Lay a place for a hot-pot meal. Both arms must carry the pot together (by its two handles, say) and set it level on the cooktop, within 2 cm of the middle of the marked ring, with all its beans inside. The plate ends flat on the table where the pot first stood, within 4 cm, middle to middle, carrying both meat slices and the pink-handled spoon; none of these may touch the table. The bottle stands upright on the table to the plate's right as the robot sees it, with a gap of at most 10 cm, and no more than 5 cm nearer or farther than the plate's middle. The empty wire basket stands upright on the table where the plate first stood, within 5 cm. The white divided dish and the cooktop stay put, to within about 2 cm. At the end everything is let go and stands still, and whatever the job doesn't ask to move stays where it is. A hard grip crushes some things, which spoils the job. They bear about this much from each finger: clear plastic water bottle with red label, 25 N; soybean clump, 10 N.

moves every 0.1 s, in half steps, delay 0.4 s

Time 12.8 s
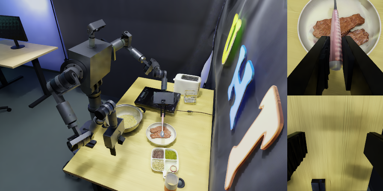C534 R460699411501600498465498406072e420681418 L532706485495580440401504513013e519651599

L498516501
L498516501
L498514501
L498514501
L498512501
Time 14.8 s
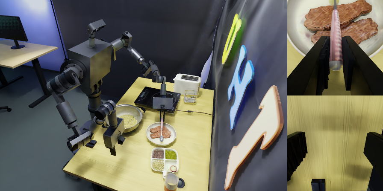C534 R460699411501600498465498406072e420681418 L532718485495580440401504513013e515656599

L498506501
L500504500
Le507494502
Le508494504
hold
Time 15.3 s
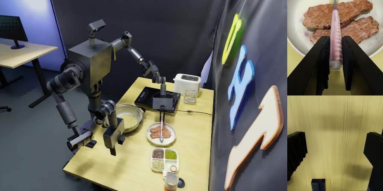C534 R460699411501600498465498406072e420681418 L532719485495580440401504513013e515656599

hold
hold
hold
hold
L500500500500500500518
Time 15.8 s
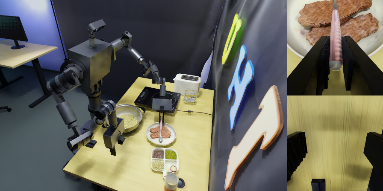C534 R460699411501600498465498406072e420681418 L531720485495580440401503514013e515656599

L500500500500500500518
L500500500500500500505
hold
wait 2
L501492508
L501482515
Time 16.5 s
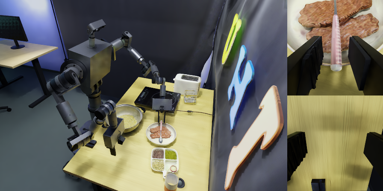C534 R460699411501600498465498406072e420681418 L531720485495580440401504514031e515656599

L501478515
L502476512
L502476512
L502474512
L502474510
L502474510
